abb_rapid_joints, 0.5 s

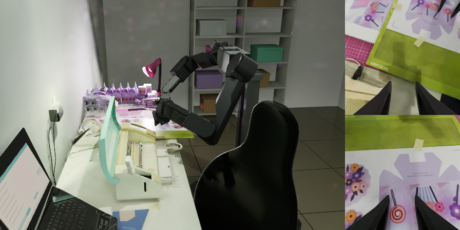R joints -54 55 95 -82 -33 36 -8, 368 -216 20, 10 73 -68, 100 -8 6, 38. L joints 32 -22 -46 96 41 -24 -68, 415 13 102, 23 -52 -82, -93 -36 -4, 36. Camera 502 1789 805, -9 -94 -34, -100 9 0
T_ROB_R: MoveAbsJ [-54.5,54.9,95.3,-81.9,-32.6,36.3,-8.1], vmax, fine, tool0;
T_ROB_R: g_MoveTo 38.0;
T_ROB_L: MoveAbsJ [32.4,-21.7,-45.8,95.6,41.4,-23.7,-68.3], vmax, fine, tool0;
T_ROB_L: g_MoveTo 35.6;

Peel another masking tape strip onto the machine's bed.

T_ROB_R: MoveAbsJ [-53.8,55.0,95.9,-81.2,-32.6,36.2,-7.4], vmax, fine, tool0;
T_ROB_L: MoveAbsJ [42.3,-14.6,-55.5,78.5,43.4,-44.2,-60.1], vmax, fine, tool0;
T_ROB_L: g_MoveTo 36.0;
